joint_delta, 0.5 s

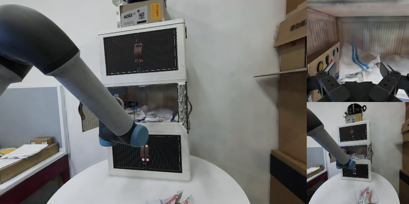R joints -193 -56 104 -223 -63 -2, 762 80 415, 97 25 -7, 25 -97 0, 85. Camera 30 -384 487, 92 38 -8, 38 -92 -5

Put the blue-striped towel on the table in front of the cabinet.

R543595322621456489491
